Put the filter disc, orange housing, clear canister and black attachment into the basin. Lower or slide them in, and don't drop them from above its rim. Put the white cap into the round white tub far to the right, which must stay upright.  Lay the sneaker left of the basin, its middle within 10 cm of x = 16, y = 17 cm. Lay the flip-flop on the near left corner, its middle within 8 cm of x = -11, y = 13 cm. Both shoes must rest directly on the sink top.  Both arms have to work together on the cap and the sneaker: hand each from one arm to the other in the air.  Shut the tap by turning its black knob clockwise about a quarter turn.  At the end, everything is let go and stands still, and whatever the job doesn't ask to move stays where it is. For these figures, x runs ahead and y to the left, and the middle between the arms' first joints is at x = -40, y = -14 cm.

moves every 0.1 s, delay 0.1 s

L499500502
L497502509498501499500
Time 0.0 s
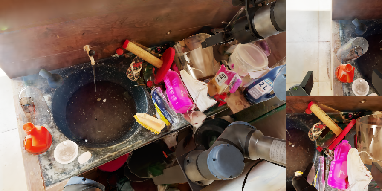C559 R579598365478588543590501544087 L417598289482588544591497542088

L493504520496502499500
L491507533494504499500
L490511546494504500500
L494517560493505500500
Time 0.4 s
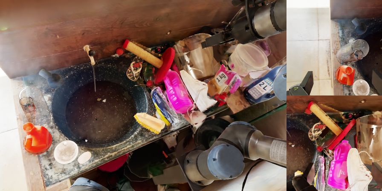C559 R579598365478588543590501544087 L415600297485590540592498540088

L500524575492505501500
L510532588491506502500
L523540599492506504500
L538547605493506506500
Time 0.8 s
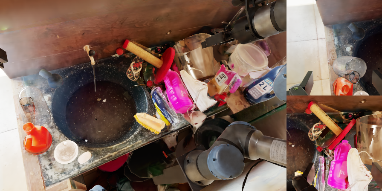C559 R579598365478588543590501544087 L417611328485594530594504533088

L555553607494506507500
L570557603496506507500
L582560594497506507500
L588559581499505508500
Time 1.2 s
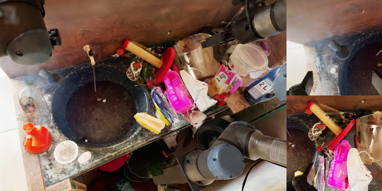C559 R579598365478588543590501544087 L440631365479594526596514525088

L587556566500505507500
L578548550501504506500
L562538534501503504500
L540523520501502503500
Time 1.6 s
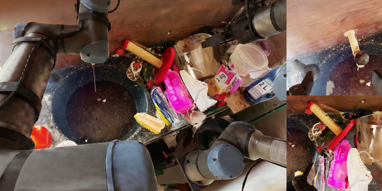C559 R579598365478588543590501544087 L468649386473592527596522520088

L518510508
L505502503
hold
hold
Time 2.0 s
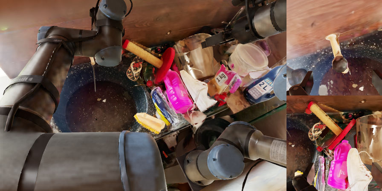C559 R579598365478588543590501544087 L472652388472592528595523519088

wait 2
L498505502500500500460
L495510503500500500460
L493514504500500500460
L493515503500500500475
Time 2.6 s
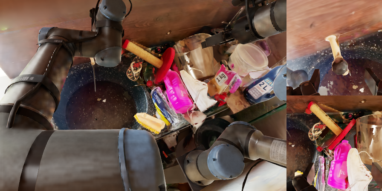C559 R579598365478588543590501544087 L472654388472592529595523519062

L496511502500500500491
L497510502
L497510502
L496511502
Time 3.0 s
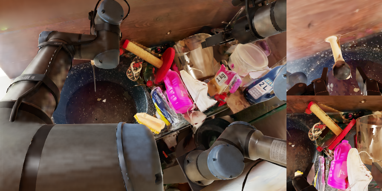C559 R579598365478588543590501544087 L470658390472592529595523519045

L496510502500500500492
L497509502500500500492
L498507501500500500492
L498504500499499500495
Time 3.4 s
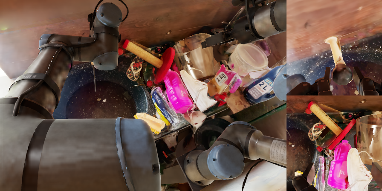C559 R579598365478588543590501544087 L469661391472592529595523519037

L498502500
L498502500499500500494
hold
L499501500496514504500
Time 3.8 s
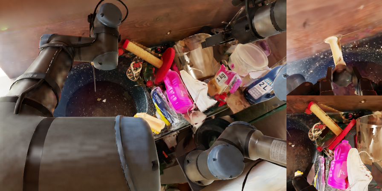C559 R579598365478588543590501544087 L469661391472592528595523519031

L500501499492527508500
L500501499489537512500
L500500499489537512500
L500500500489537512500
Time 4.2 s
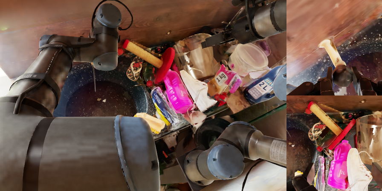C559 R579598365478588543590501544087 L469662391472592529593533486031

L500500500488538512500
L500500500488538512500
L500500500488538512500
L500500500489538512500
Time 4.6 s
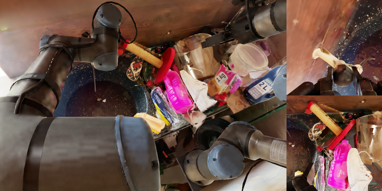C559 R579598365478588543590501544087 L469662391472592528566540436031

L500500500489538512500
L501500500489538512500
L501499500488537512500
L501499500491528508500
